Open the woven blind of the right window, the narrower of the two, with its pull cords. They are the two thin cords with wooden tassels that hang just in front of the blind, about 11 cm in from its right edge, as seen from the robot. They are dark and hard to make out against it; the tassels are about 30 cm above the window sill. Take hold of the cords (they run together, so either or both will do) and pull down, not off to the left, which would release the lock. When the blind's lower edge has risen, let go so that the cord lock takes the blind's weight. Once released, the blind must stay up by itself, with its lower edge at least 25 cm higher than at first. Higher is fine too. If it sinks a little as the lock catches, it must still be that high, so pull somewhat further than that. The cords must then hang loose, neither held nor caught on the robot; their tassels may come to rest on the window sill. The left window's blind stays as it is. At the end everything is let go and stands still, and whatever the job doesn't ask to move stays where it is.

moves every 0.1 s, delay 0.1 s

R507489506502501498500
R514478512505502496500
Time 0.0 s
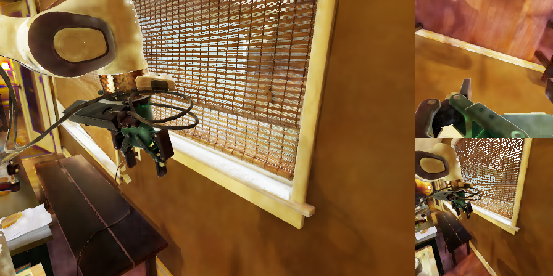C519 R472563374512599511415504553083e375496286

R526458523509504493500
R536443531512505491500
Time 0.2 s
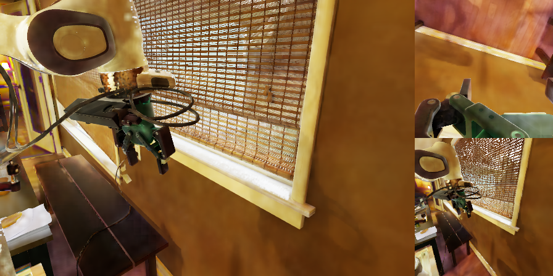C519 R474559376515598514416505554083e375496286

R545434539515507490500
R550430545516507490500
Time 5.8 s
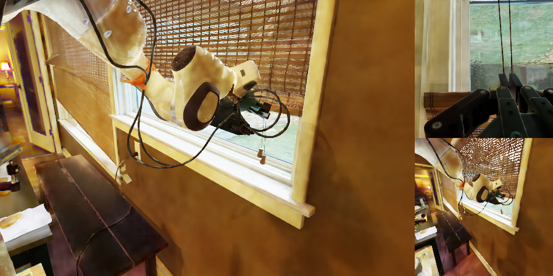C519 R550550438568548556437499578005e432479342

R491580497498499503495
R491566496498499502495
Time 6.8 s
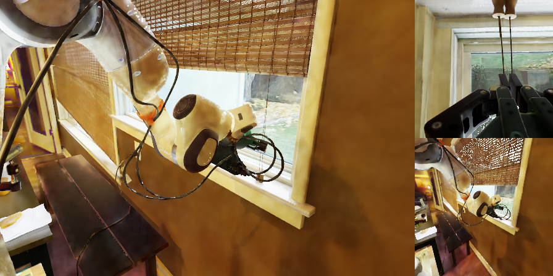C519 R549572438567550555437499578005e441485350

R495501500
R497498501
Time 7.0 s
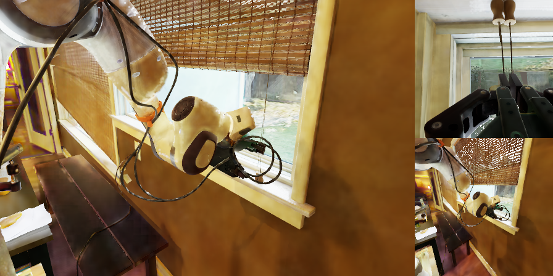C519 R548573437567550555437499578005e441485350

R499496500
R499496500
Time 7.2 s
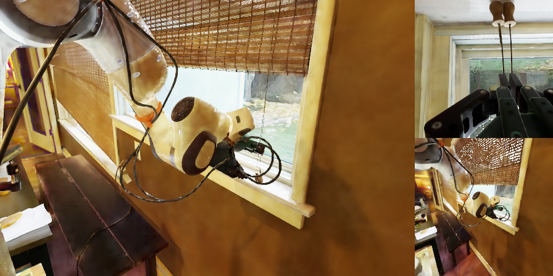C519 R548573438567550555437499578005e441485350

R499496500
R500496500
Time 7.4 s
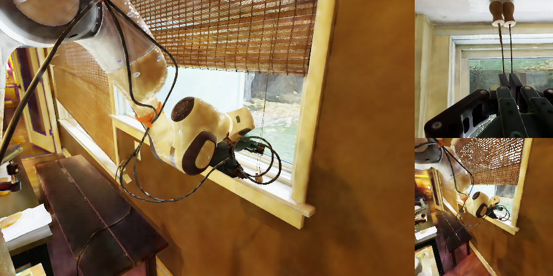C519 R548573438567550555437499577005e441485350

R500496500
R500496500
R500496500
R500497500
hold
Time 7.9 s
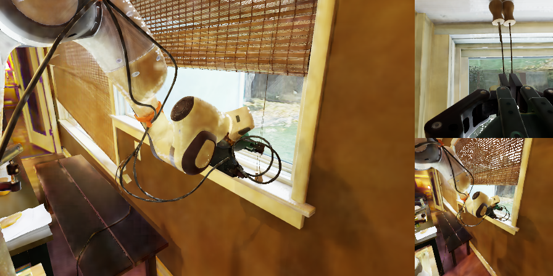C519 R548572438567550555437499577005e441484350

hold
hold
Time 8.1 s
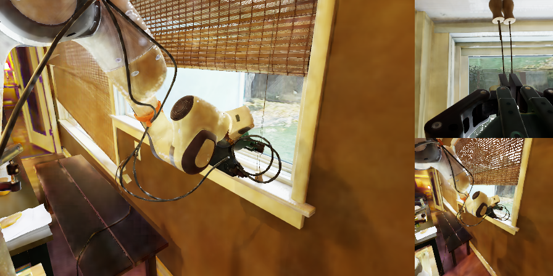C519 R548572438567550555437499577005e441484350

hold
hold
R500501499500500501540
